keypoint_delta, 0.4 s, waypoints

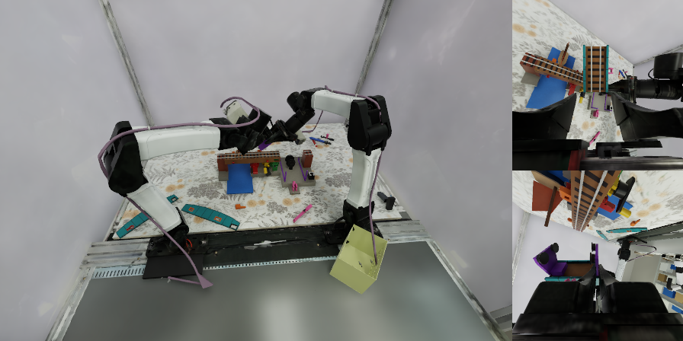R 47 501 703, -67 73 -8, 39 26 -88, 5. L -2 455 661, 2 39 92, 81 -55 21, 75. Camera 707, 0 69 73, 100 0 0

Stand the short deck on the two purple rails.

R500500500502501496498499504 L501508521504493501496498501
